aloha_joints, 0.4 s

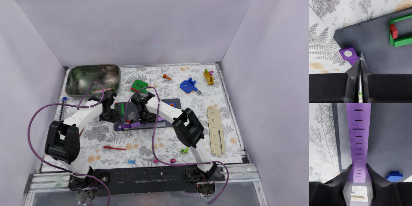R joints 44 126 101 -65 0 -56, 312 -49 41, 1 -1 -100, 98 17 1, 23. L joints -19 102 70 -54 0 -95, 304 161 56, 6 -3 -100, 97 -24 7, 0. Camera -81 -27 966, 48 -3 -88, -4 -100 1
[-0.339, 1.780, 1.219, -0.942, 0.006, -1.652, 0.00, 0.763, 2.195, 1.756, -1.129, 0.003, -0.975, 0.25]

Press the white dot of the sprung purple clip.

[-0.344, 1.764, 1.197, -1.012, 0.002, -1.657, 0.00, 0.754, 2.233, 1.749, -1.144, 0.095, -1.028, 0.00]
